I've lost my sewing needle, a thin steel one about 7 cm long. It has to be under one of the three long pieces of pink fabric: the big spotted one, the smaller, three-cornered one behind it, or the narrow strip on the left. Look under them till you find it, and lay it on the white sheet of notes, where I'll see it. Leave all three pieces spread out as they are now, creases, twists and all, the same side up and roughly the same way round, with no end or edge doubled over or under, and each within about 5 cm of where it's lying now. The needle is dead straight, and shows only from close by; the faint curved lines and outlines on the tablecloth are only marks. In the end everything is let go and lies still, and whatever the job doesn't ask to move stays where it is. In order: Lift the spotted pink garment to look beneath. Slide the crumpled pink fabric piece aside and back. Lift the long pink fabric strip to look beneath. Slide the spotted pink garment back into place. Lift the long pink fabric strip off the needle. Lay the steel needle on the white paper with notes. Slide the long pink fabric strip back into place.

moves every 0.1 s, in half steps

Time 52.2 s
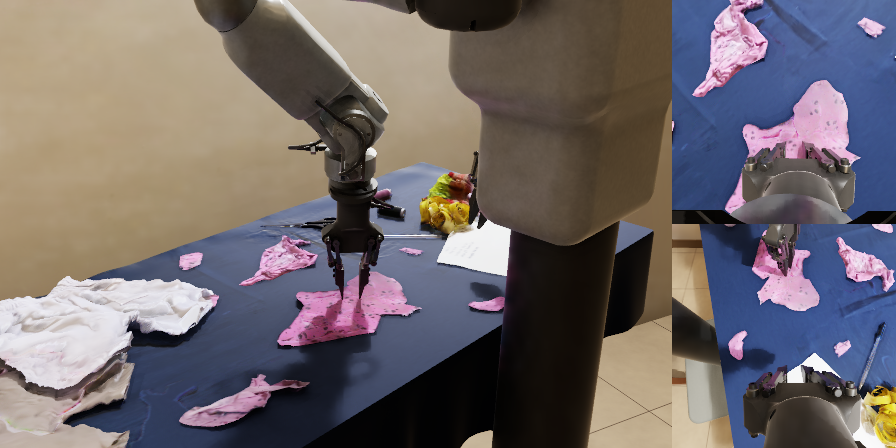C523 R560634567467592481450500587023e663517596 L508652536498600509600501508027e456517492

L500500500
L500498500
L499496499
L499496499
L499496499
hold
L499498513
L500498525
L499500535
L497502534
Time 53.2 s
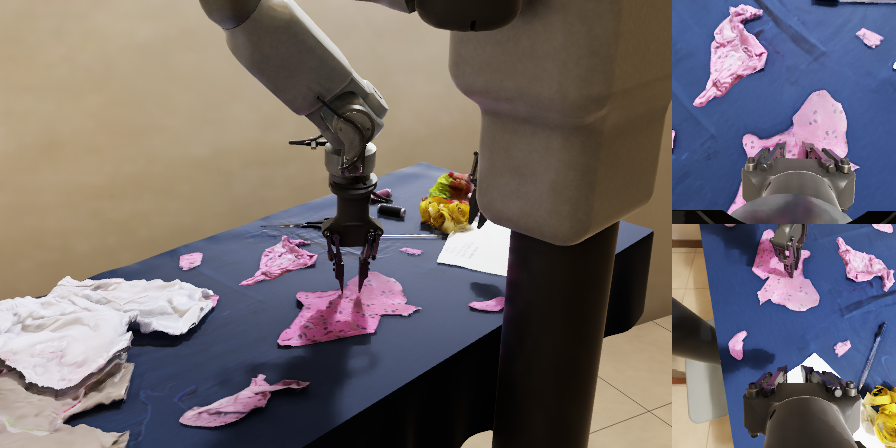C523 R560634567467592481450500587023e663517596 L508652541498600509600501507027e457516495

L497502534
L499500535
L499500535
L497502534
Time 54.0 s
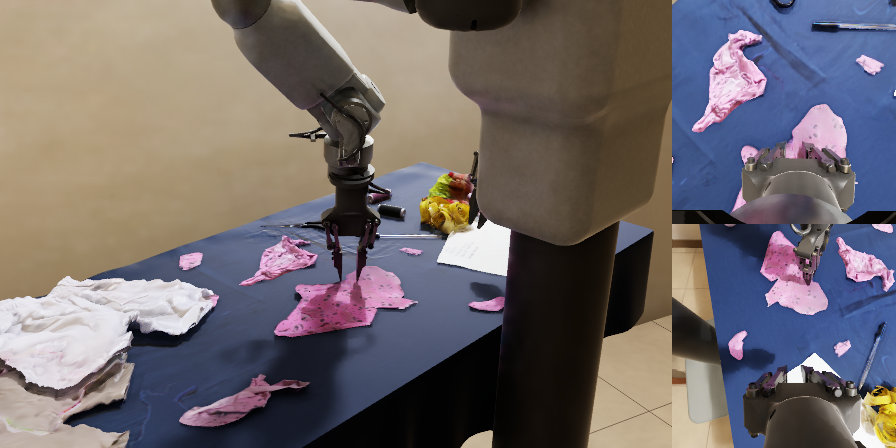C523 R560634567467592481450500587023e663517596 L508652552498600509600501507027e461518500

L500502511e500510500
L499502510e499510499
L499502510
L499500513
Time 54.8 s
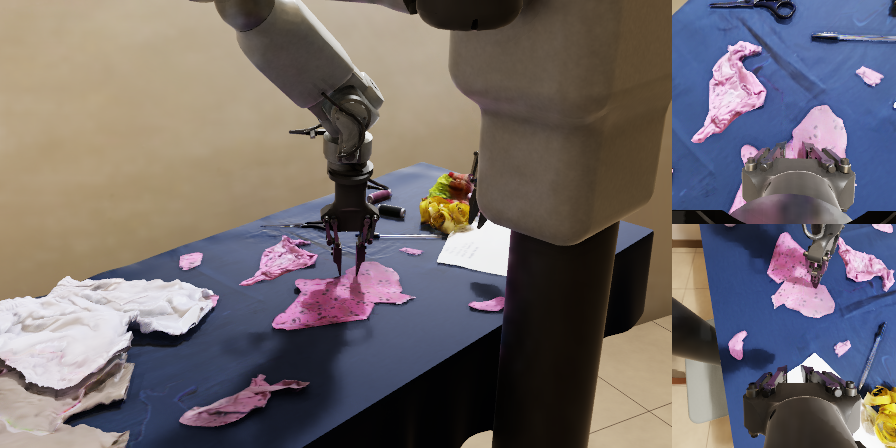C523 R560634567467592481450500587023e663517596 L507652556498600509600501507027e462519502

hold
hold
hold
L500500500
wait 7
L500502500
L500504500
L504504513
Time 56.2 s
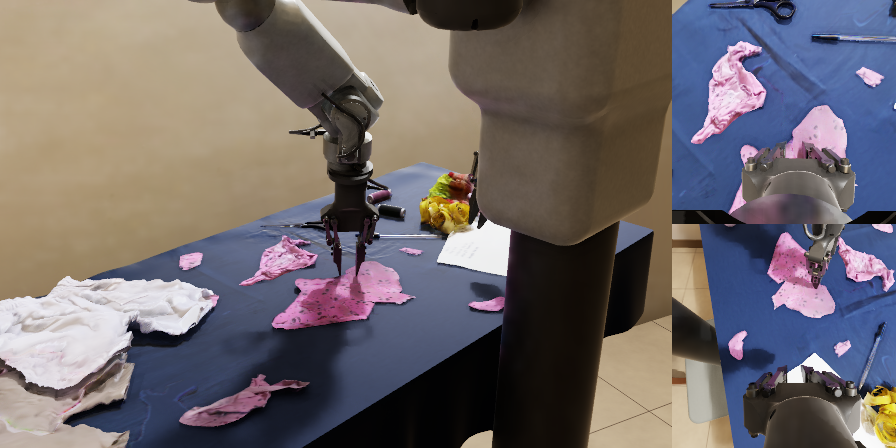C523 R560634567467592481450500587023e663517596 L507652557498600509600501507027e462520502

L508502523
L510500530
L508500528
L508500525
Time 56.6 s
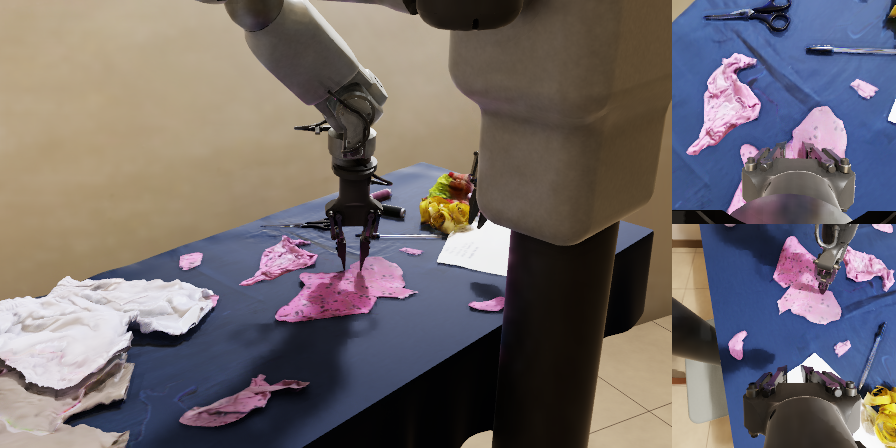C523 R560634567467592481450500587023e663517596 L509652562498600509600501507027e464520506

L507500521
L504500518
L503502511e500514500
L501502510e499514499
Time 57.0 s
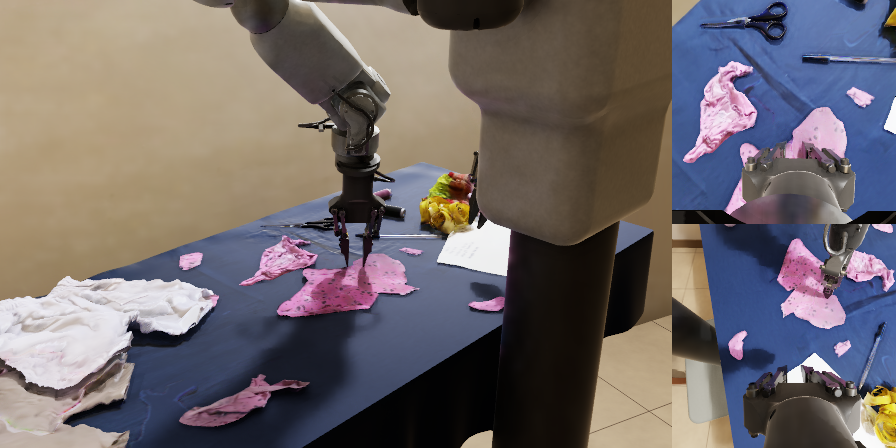C523 R560634567467592481450500587023e663517596 L510652565498600509600501507027e466522507

L503502511
L503502511
L503502511
L504502510
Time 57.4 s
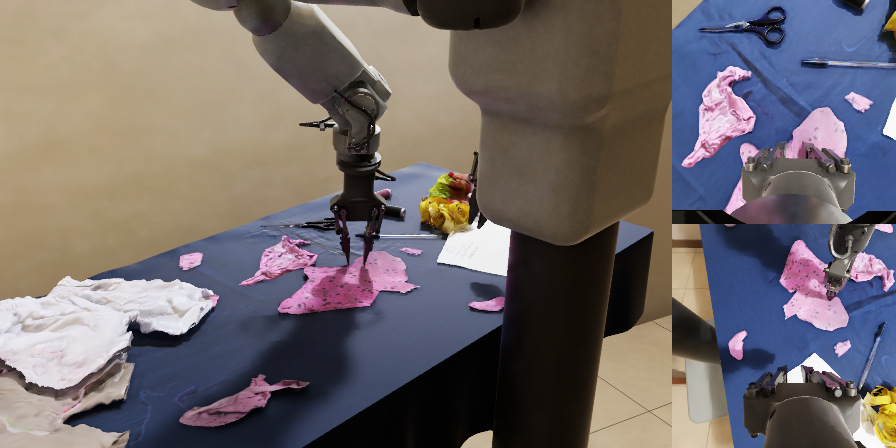C523 R560634567467592481450500587023e663517596 L511652568498600509600501507027e467523508

L503502508
hold
hold
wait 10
L493500487500496500500
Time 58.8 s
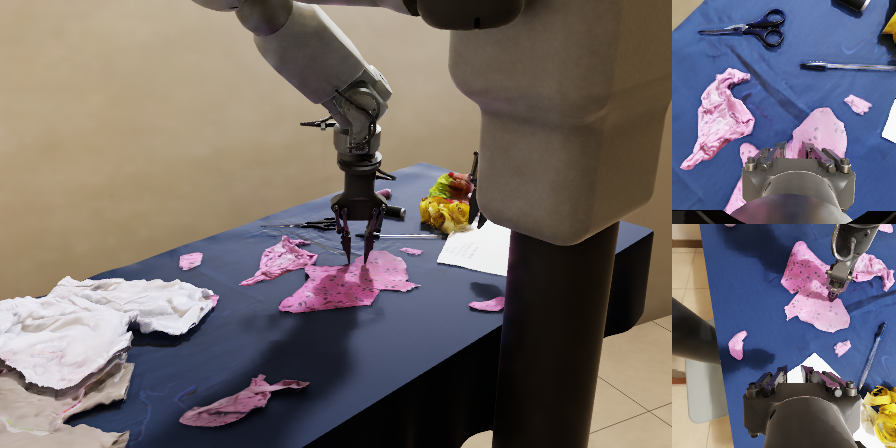C523 R560634567467592481450500587023e663517596 L511652568498600509600501508027e467523508

L489500475500494500500
L486500463499494501500
L486502460499494501500
L487502459499494501500
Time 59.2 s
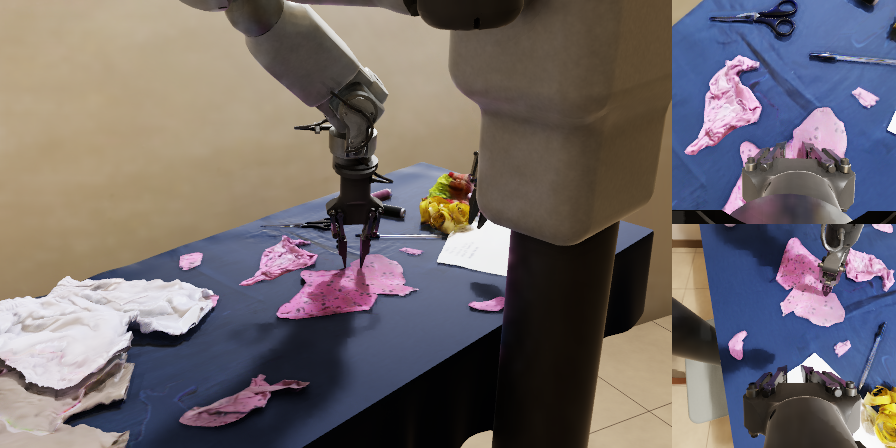C523 R560634567467592481450500587023e663517596 L509652563498600510599501513027e464523504

L489502458497492500500
L492502458497492500500e479506467
L493502459499494501500e479508467
L500502460500494500500
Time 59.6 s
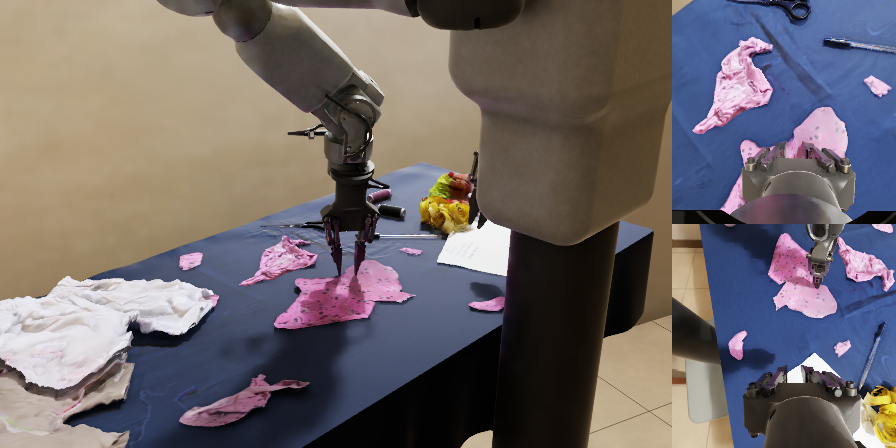C523 R560634567467592481450500587023e663517596 L507652556497600509598501519027e460523499

L503502458499494499500
L503502460499494499500
L504504465497494500500
L503504469
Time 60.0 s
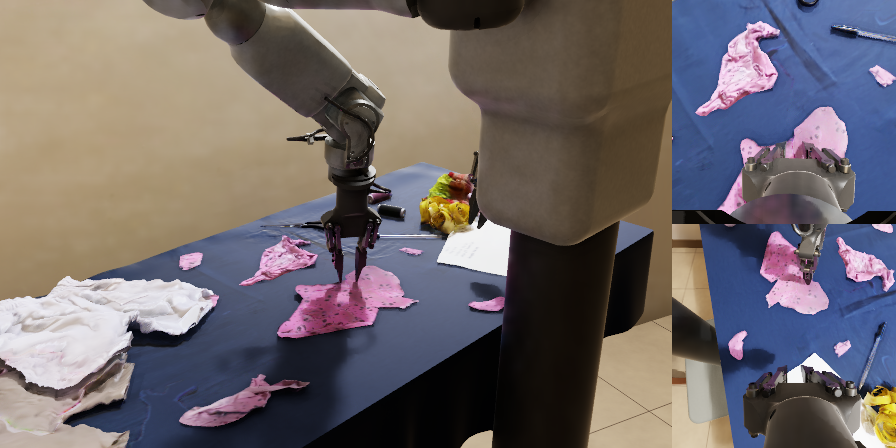C523 R560634567467592481450500587023e663517596 L507652550497600509597501523027e458523495

L501504479
L501504482499498499500
L501502482
L501504479
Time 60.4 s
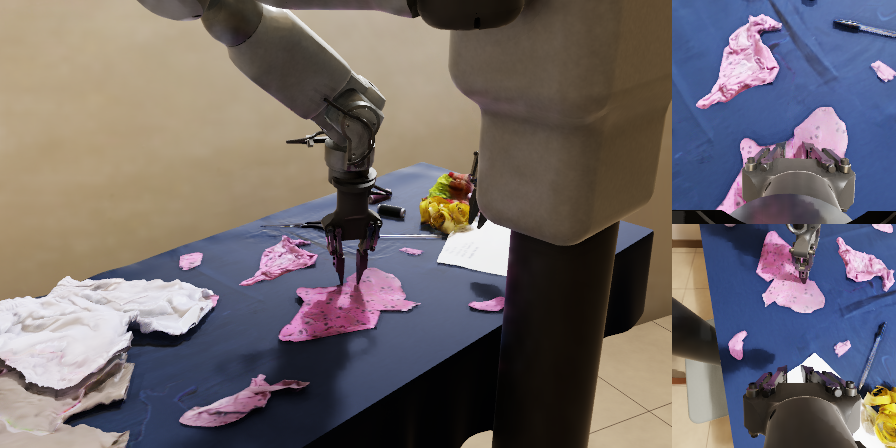C523 R560634567467592481450500587023e663517596 L508652548497600509597500525027e457523494

L501504479499498501500
L501504479
L503504477
L503504483e494510489
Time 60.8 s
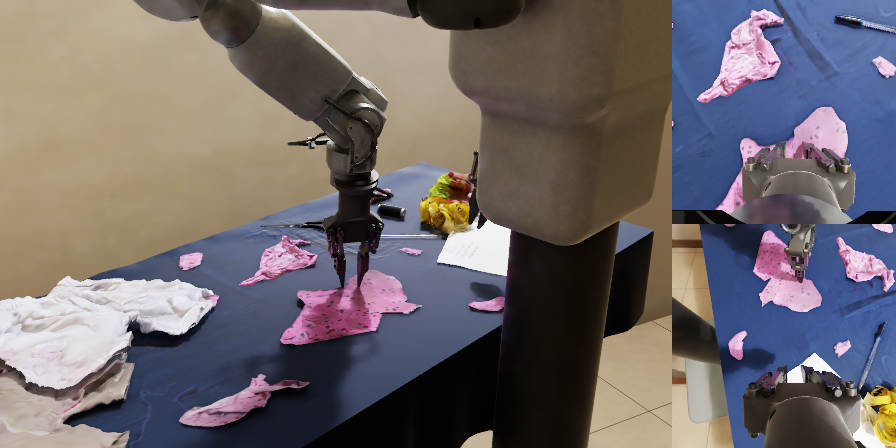C523 R560634567467592481450500587023e663517596 L508652546497600509597501526027e456524493

L501502487e496510490
L501502490
L501502493
L500500500
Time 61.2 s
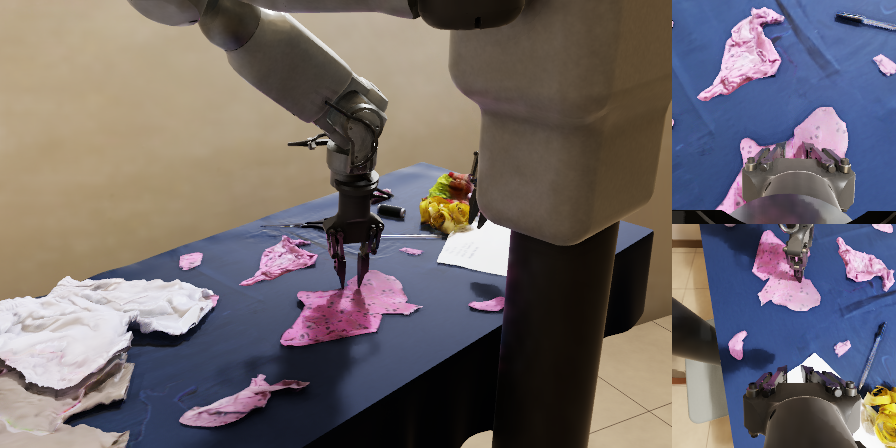C523 R560634567467592481450500587023e663517596 L508652546497600509597501526027e456525492

hold
hold
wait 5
L508500489501496501500
L517500477501494501500
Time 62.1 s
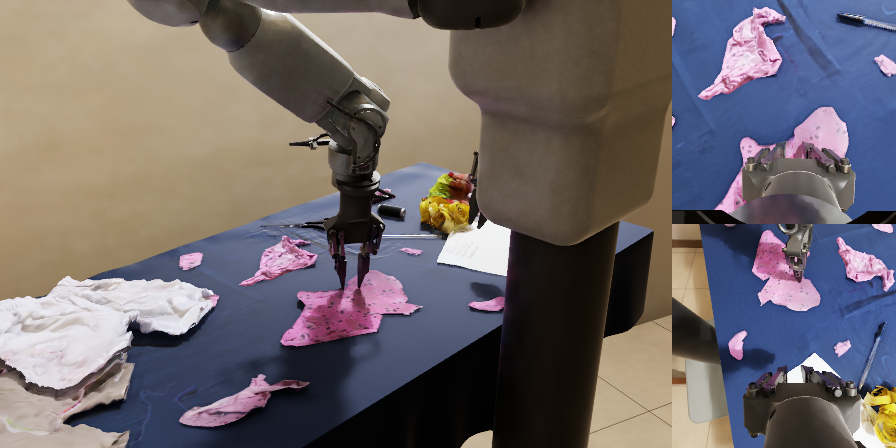C523 R560634567467592481450500587023e663517596 L508652545495599509596502527027e456525492

L525500469500496497500
L528502466500496497500
L524502467499494499500
L521502470e496520484
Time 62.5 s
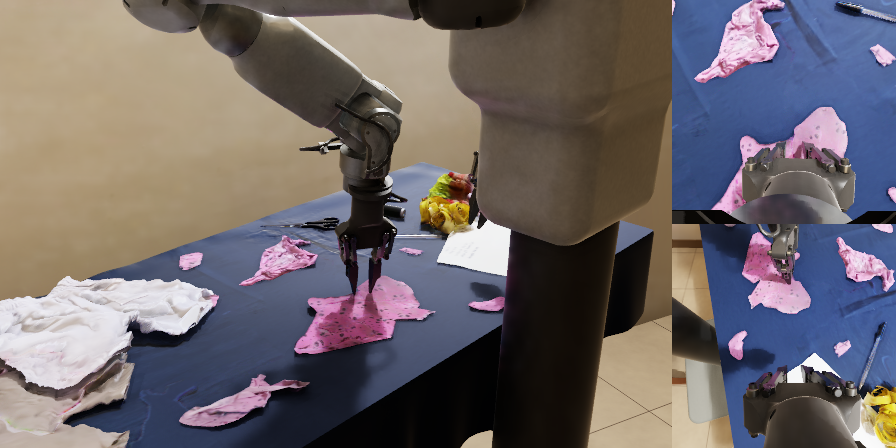C523 R560634567467592481450500587023e663517596 L513652540496599510595501531027e455527490

L517502475499498499500e496520484
L513502484
L511500486499498499500
L510500487
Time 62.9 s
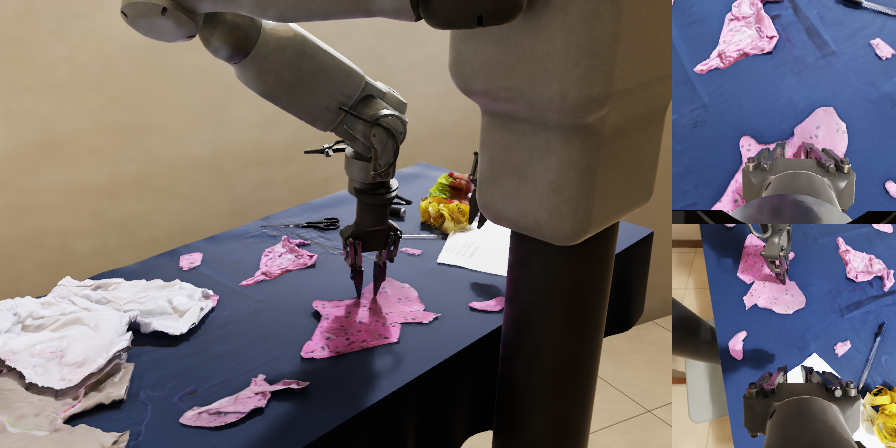C523 R560634567467592481450500587023e663517596 L514652537496599509595501533027e455529488

L511500486
L511500486
L510500484500498500500
L508502486
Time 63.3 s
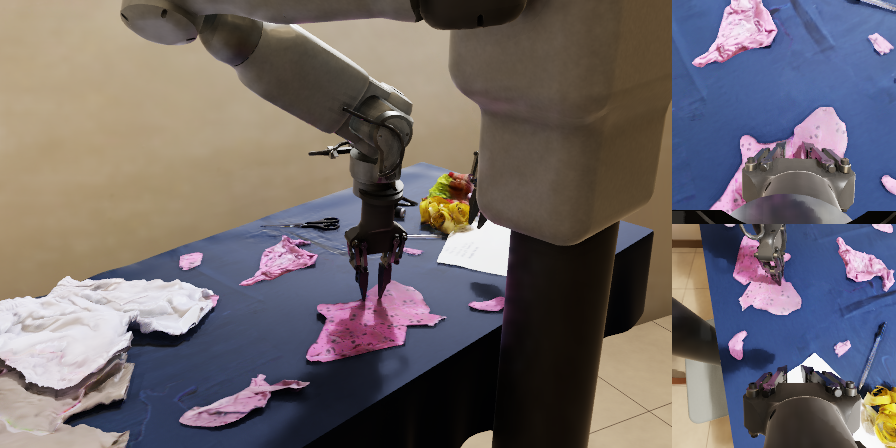C523 R560634567467592481450500587023e663517596 L516652536496599509594501534027e455529488

L504502490
L503502494
L501502496
L501502496
L500500500
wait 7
L492500508
L483500517
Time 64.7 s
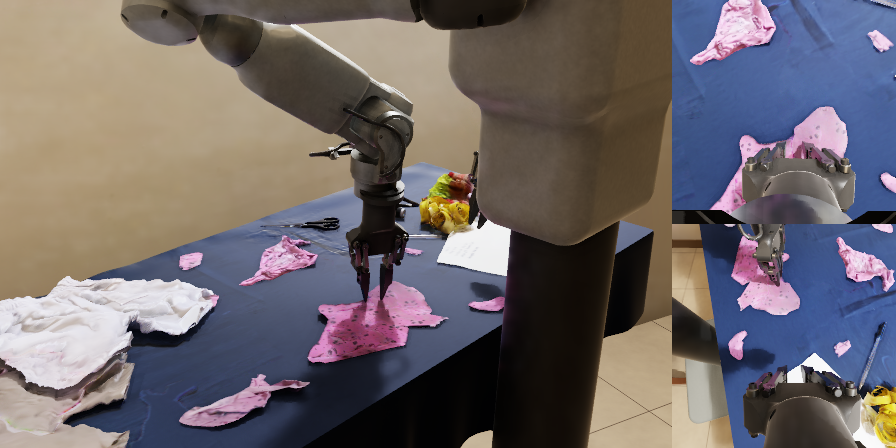C523 R560634567467592481450500587023e663517596 L517652535497600508594500533027e455529488

L476500527
L470498533
L467496530
L472496525
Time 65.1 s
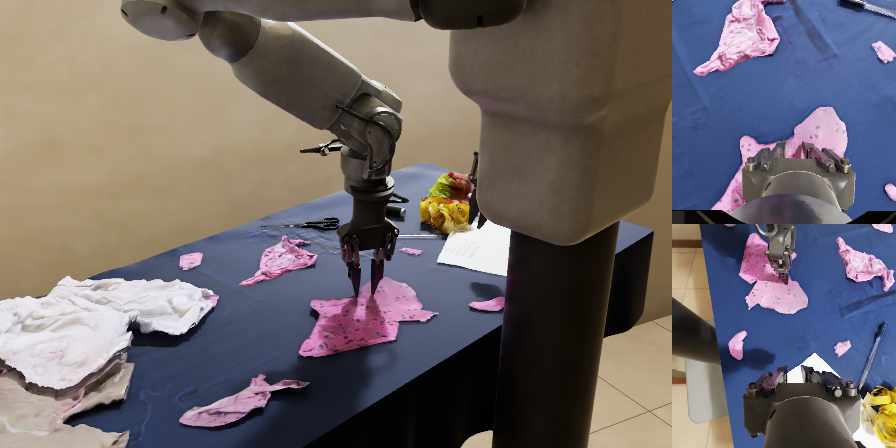C523 R560634567467592481450500587023e663517596 L513652539497600508594500533027e455528488

L477496523
L486496514e497506492
L489498514e497508492
L490500513
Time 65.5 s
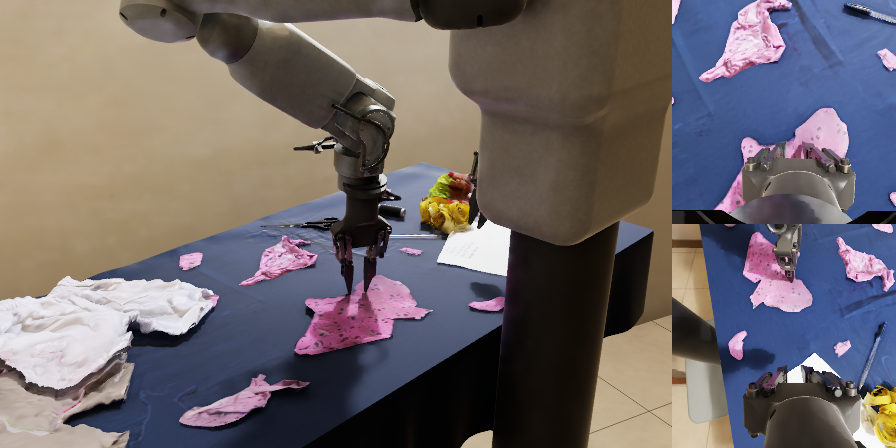C523 R560634567467592481450500587023e663517596 L510652541496600508594501533027e455529488

L490500516
L489500514
L487498516
L489498514
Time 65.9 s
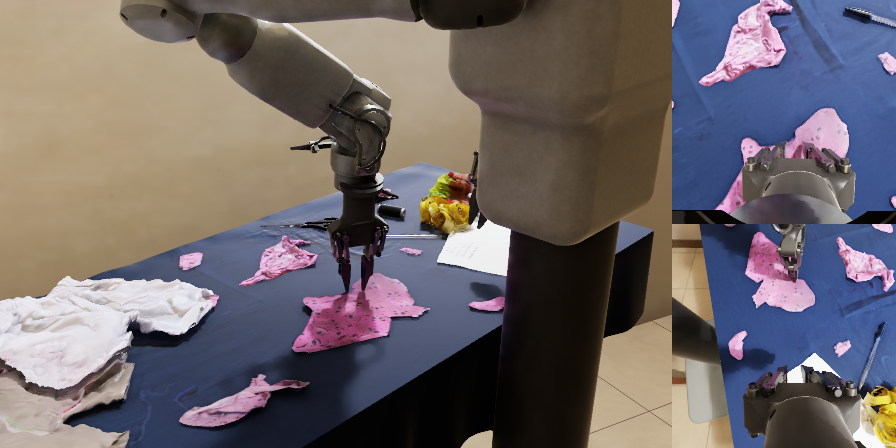C523 R560634567467592481450500587023e663517596 L509652543497600508594500533027e454529488

L490498510
L493498507
L493498507
L493498507
L500500500500500500500
L500500500
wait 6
L499462499
L499426496
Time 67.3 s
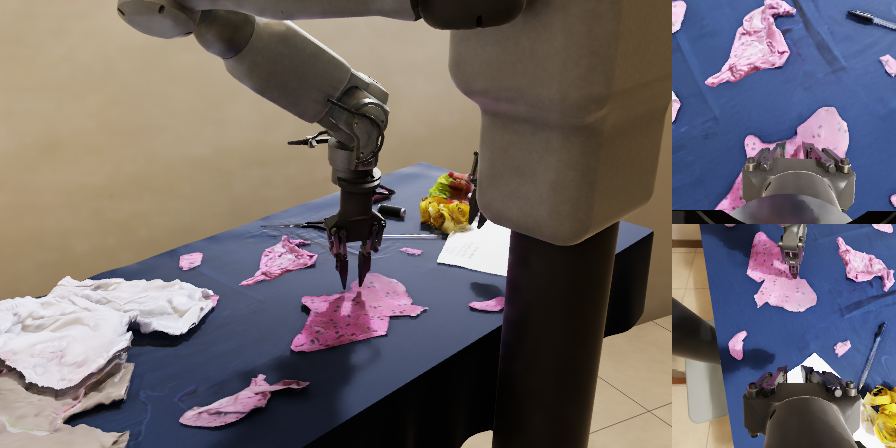C523 R560634567467592481450500587023e663517596 L508648542496600507594501534027e454526486

L493430484504514499500
L486454463504526499500e477466441
L477480441504532499538e477474429
L476492436506536497538
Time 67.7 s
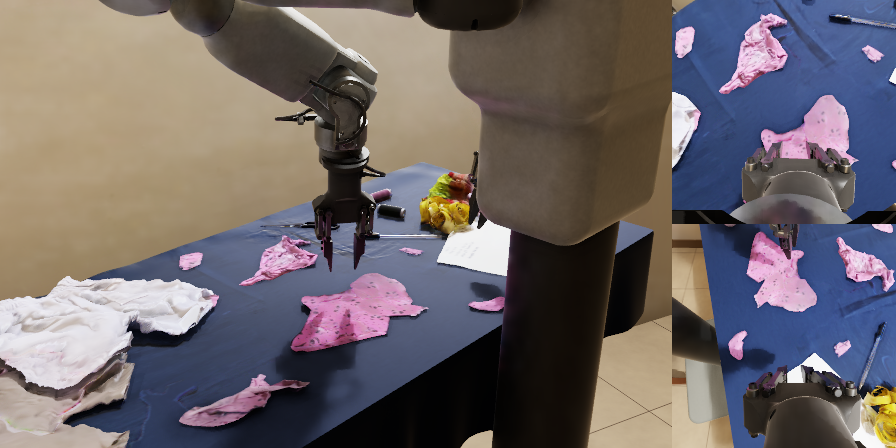C523 R560634567467592481450500587023e663517596 L504640535499599512599499515047e449519474

L473498428503536497527
L473498431503534497509
L473498431503534497500e493452442
L473498431503534497500e499444451
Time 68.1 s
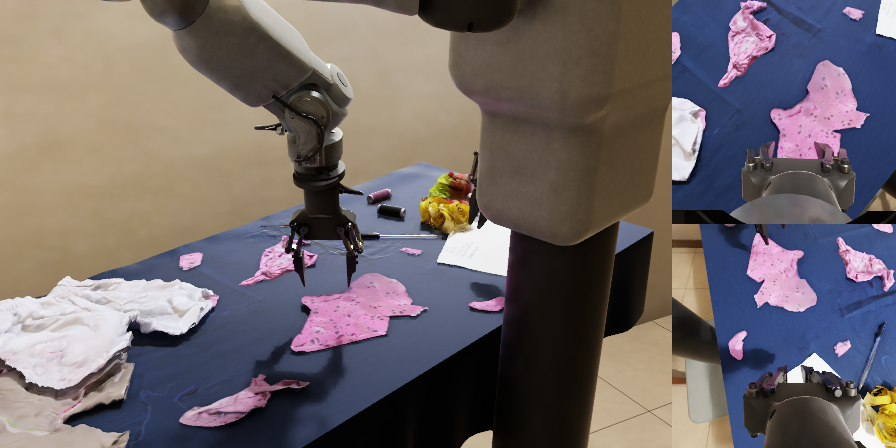C523 R560634567467592481450500587023e663517596 L498640522505599515599497489065e447512459

L467498431503536500500
L469500429503536500500
L473498431503534497500
L473498431503534497500e511442463
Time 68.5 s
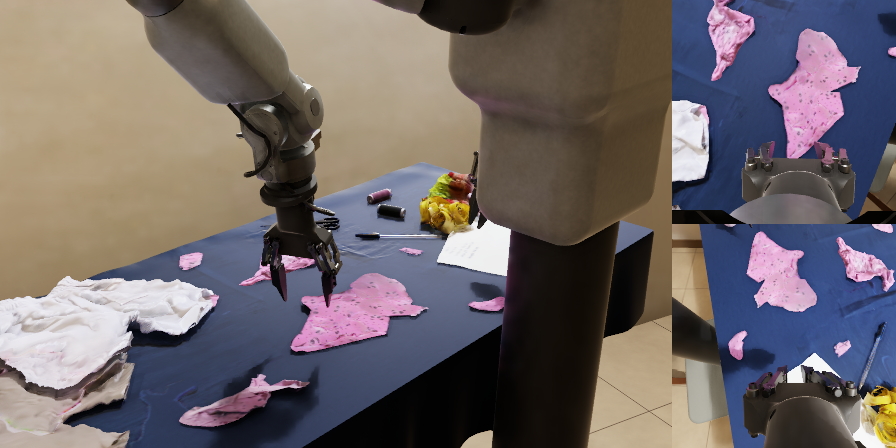C523 R560634567467592481450500587023e663517596 L491640508510598516593497462065e448504446

L470498434504534499500e514432480
L466498429503534500500
L467498431503534500500
L469500432503534497500
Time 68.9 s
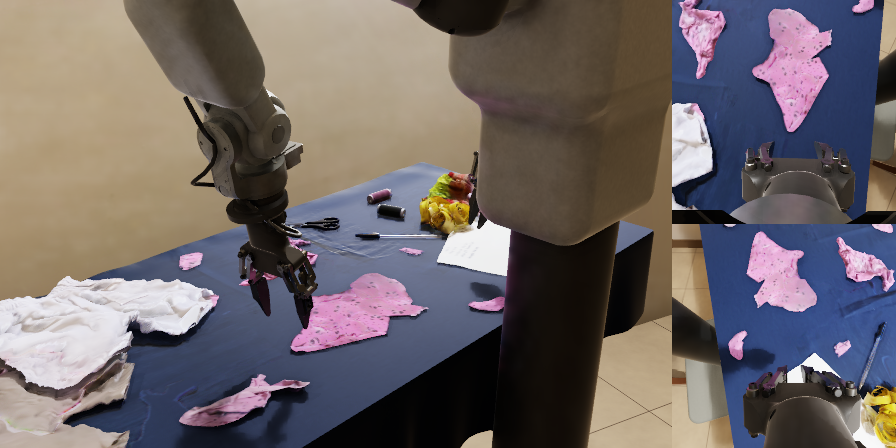C523 R560634567467592481450500587023e663517596 L485640495515598516579498439065e451494441

L467504434503534497500
L463508435503534500500
L466518435503528500500
L470522442501520499500e506510460
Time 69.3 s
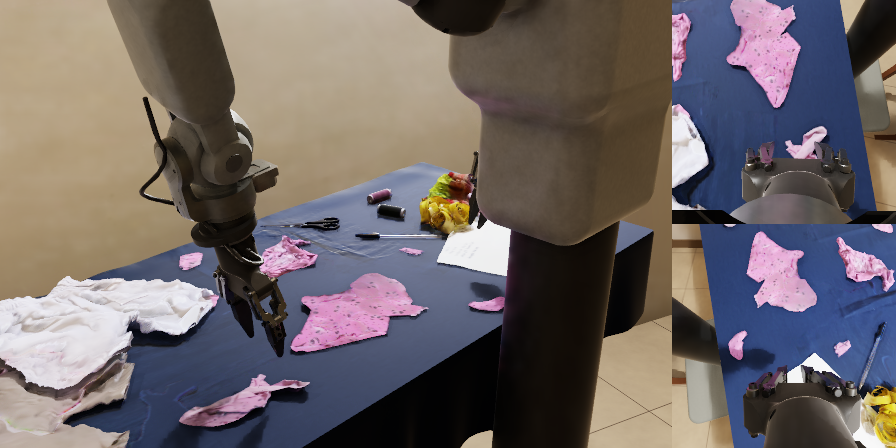C523 R560634567467592481450500587023e663517596 L479643482520597515563499422065e453489436

L476522451501516499500e504518453
L484512476503508500500
L489510480500506500500
L489512480500508500500
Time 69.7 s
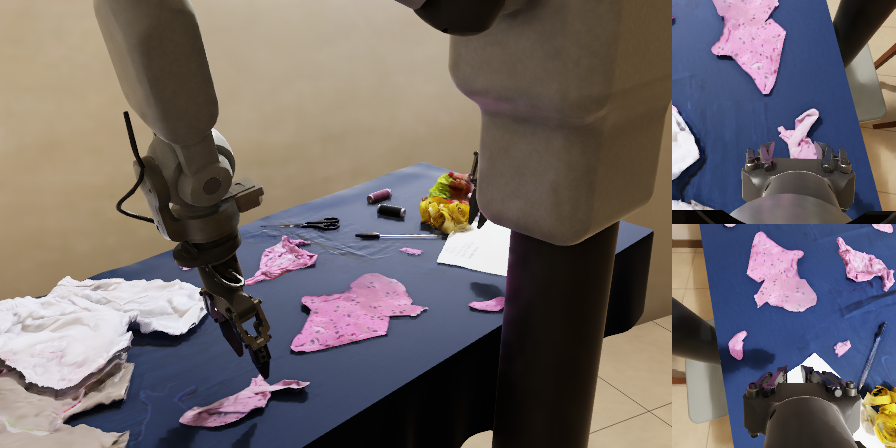C523 R560634567467592481450500587023e663517596 L475646476521597514557500418065e453492430

L490514476500508500500e504520465
L493512479501508499500e507524453
L493508490
L492504494501504501500
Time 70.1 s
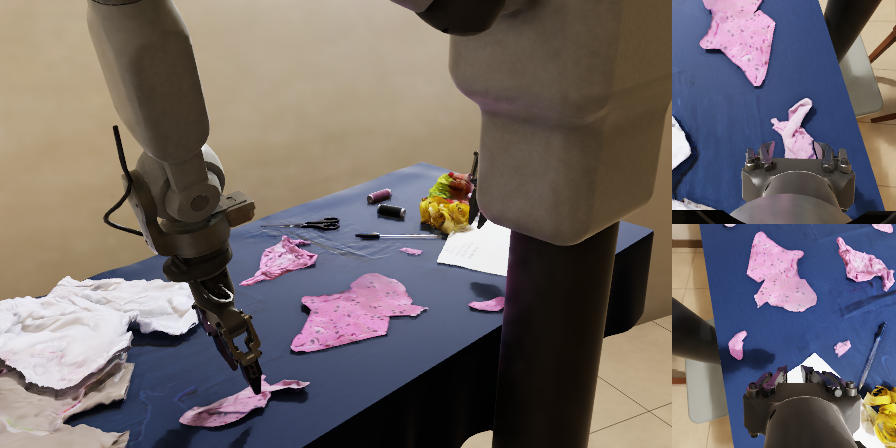C523 R560634567467592481450500587023e663517596 L474648472522597514553500415065e454495425

L496504493
L497504492500504500500e507518467
L496506490e510522459
L494504497501502499500
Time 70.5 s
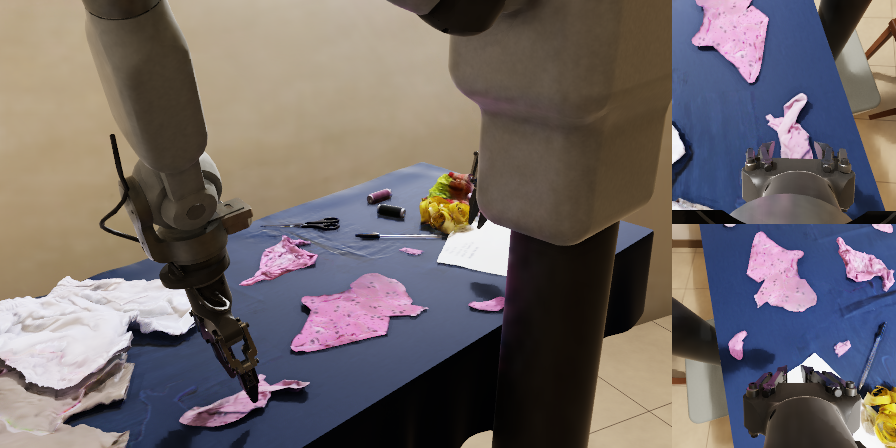C523 R560634567467592481450500587023e663517596 L473649470522597513551500414065e455498420

L494502500
Le506508483
Le506508483
hold
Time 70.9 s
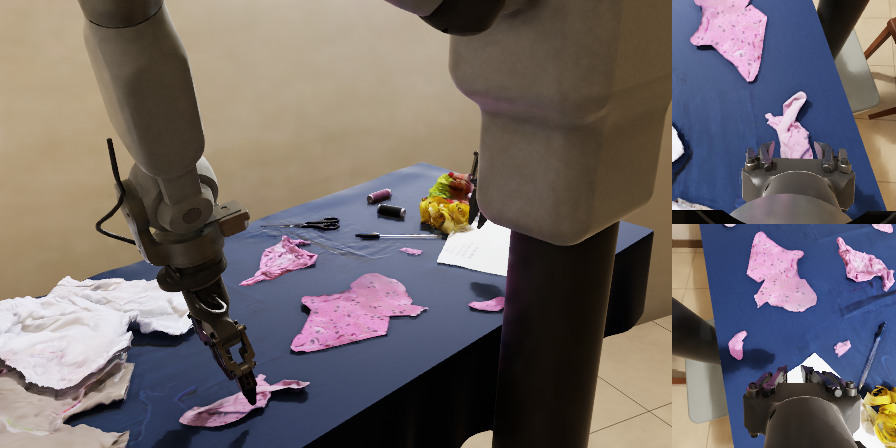C523 R560634567467592481450500587023e663517596 L473650469523596513551499414065e455499418

L499498504
hold
hold
hold
hold
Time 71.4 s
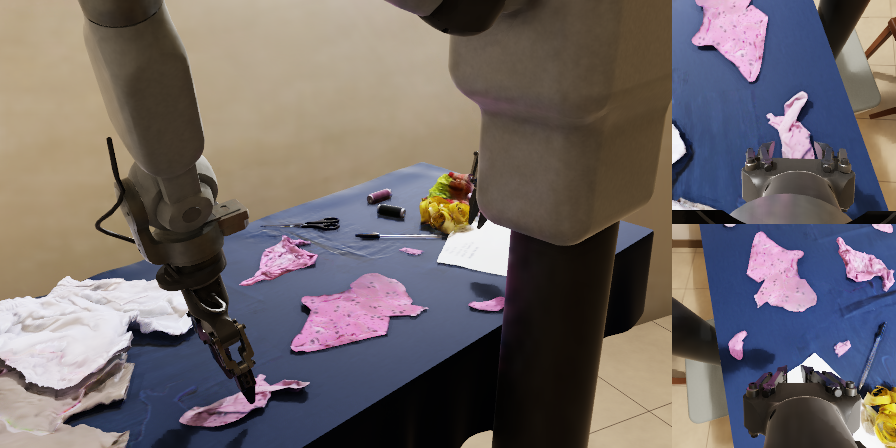C523 R560634567467592481450500587023e663517596 L472649470523597513550500414065e455499418

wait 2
L501504499
L501508499
L503510497
L500512497e506524475
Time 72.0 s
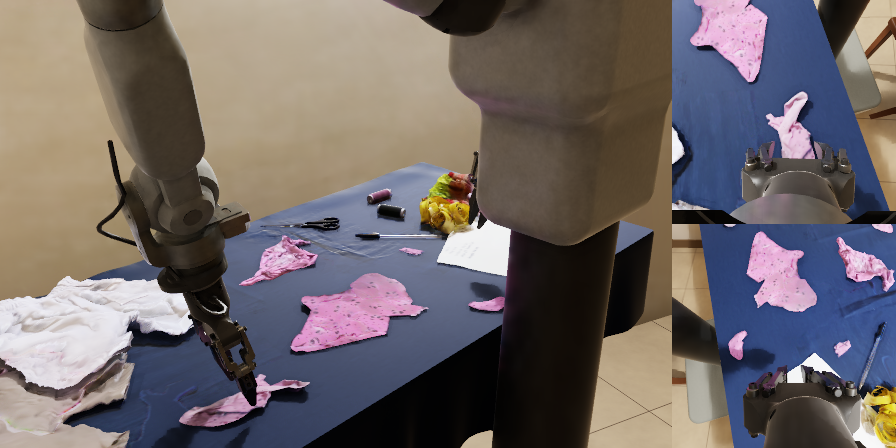C523 R560634567467592481450500587023e663517596 L473651470523597513550500413065e455500418

L499512496e508528469
L500512497
L500512497
L501512496
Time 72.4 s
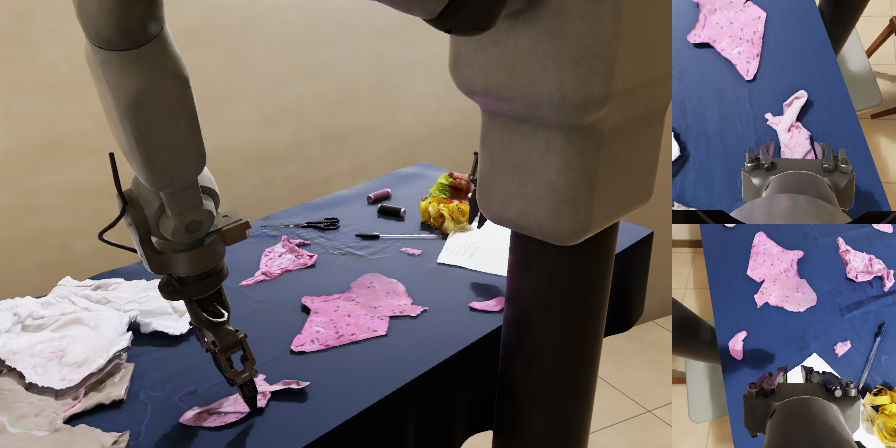C523 R560634567467592481450500587023e663517596 L473653469523596513550500414065e456504415

L501510496e504516487
L500510497e504518484
L500512497
L497512497
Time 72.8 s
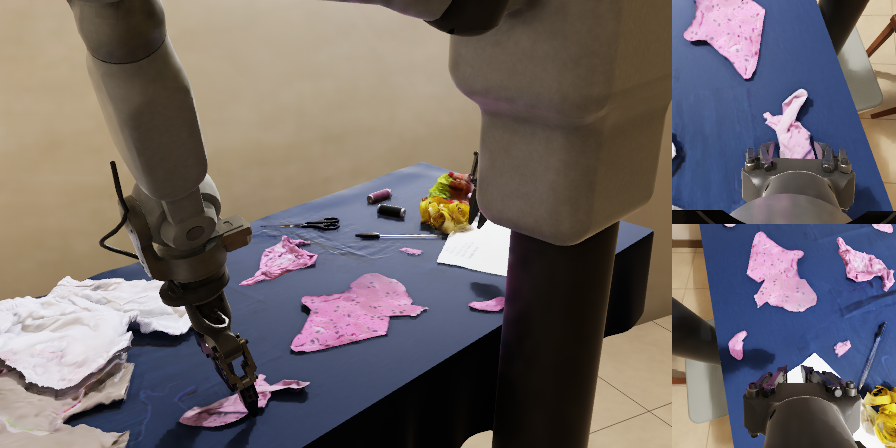C523 R560634567467592481450500587023e663517596 L473654469523597513550500413065e456507414

L499512499
L500500500
L500500500
hold
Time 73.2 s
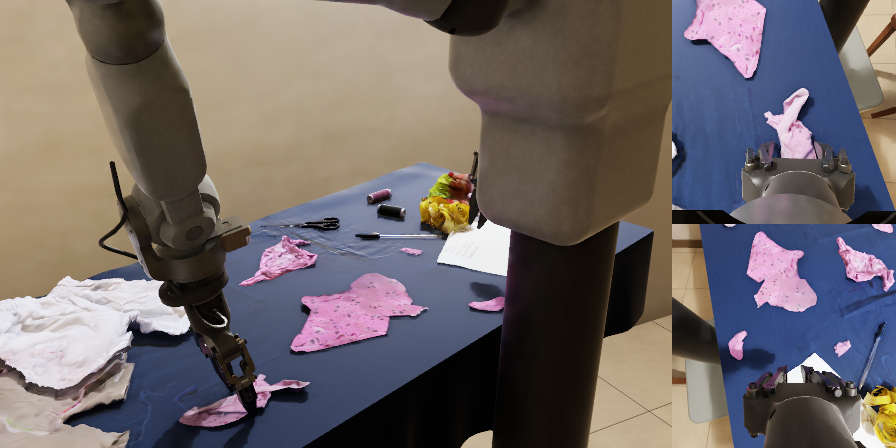C523 R560634567467592481450500587023e663517596 L473655470523597513550500413066e456507414

hold
hold
L501500499
L499500499500500500475
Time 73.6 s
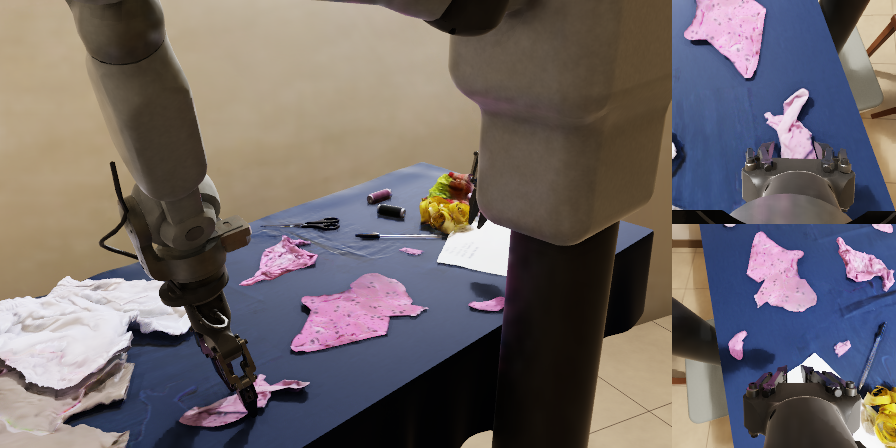C523 R560634567467592481450500587023e663517596 L473655470523597513550500414062e456507414

L500500500500500500475
L501500496500500500483
L503502494500500500493
L501502496500500500495
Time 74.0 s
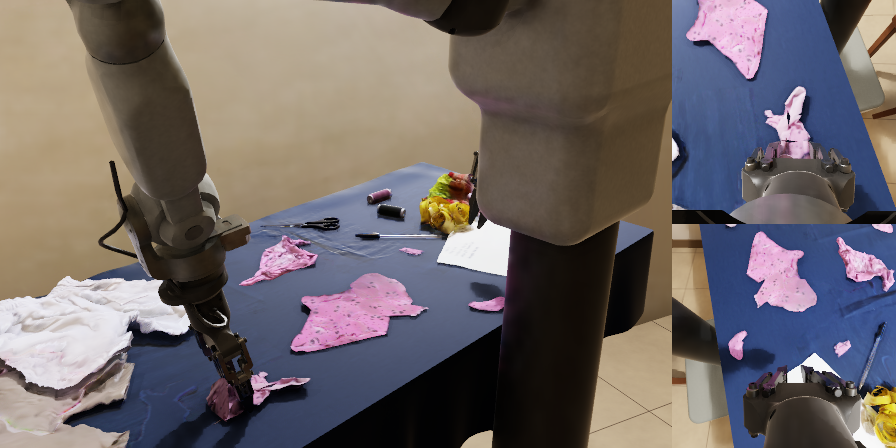C523 R560634567467592481450500587023e663517596 L473654470522596514550501414045e456507414

L501502496500500500495
L501502496500500500495
L501502496500500500506
L501502496
L501502496
L501502496
L501502496
L501502496
L501502496
L501502496
L501498496500502500514
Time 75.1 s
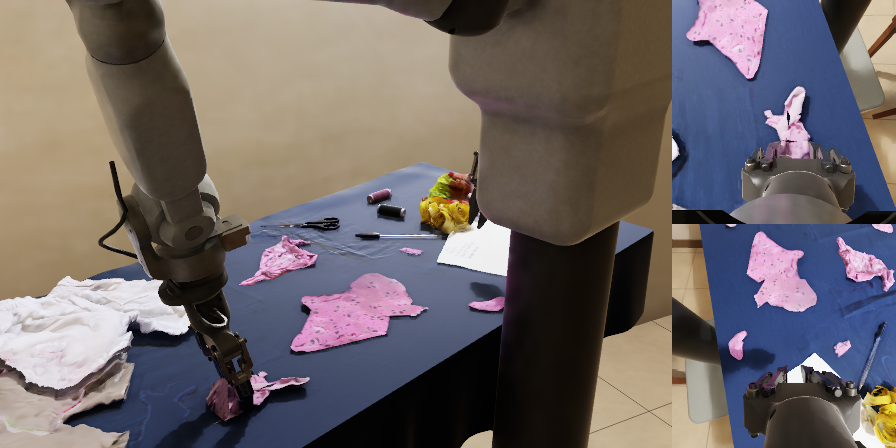C523 R560634567467592481450500587023e663517596 L472654470522596514550501414047e456507413

L501494496
L503488497500500500496
L503486503500500500490
L503486503500500500492
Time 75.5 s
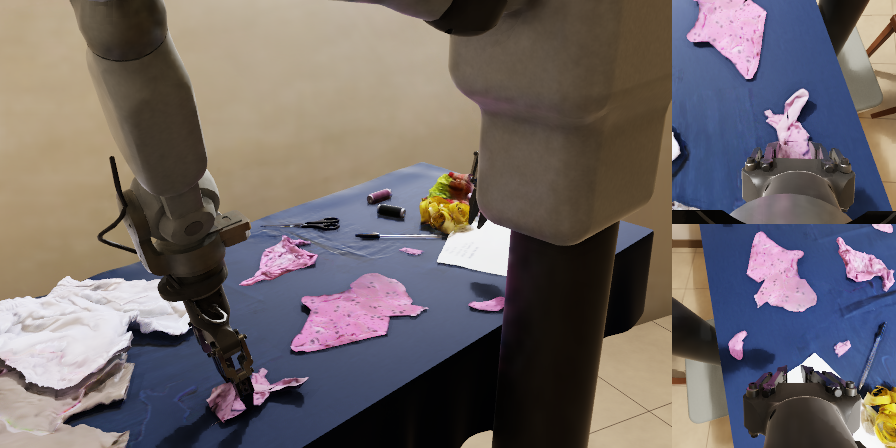C523 R560634567467592481450500587023e663517596 L472652470522597513550500414048e457506411

L501484501e516508470
L501490501e514510472
L501496504
L499498504
